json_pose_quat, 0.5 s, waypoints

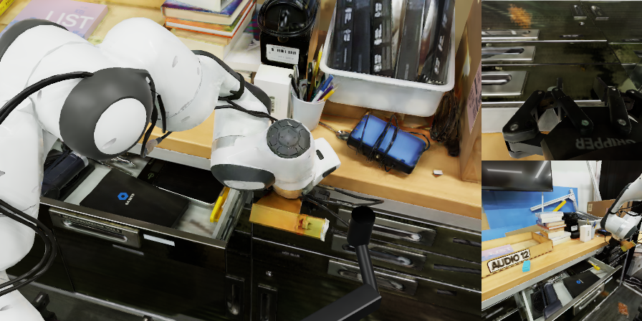R 544 -302 246, 40 0 -92, -1 100 0, 51. Camera -283 -451 1204, 67 22 -70, 31 -95 0
{"arm": {"position": [0.544, -0.302, 0.246], "rotation": [0.203, -0.004, 0.979, 0.000], "gripper": 0.051}}

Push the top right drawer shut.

{"arm": {"position": [0.518, -0.289, 0.265], "rotation": [0.168, 0.036, 0.985, -0.001], "gripper": 0.050}}
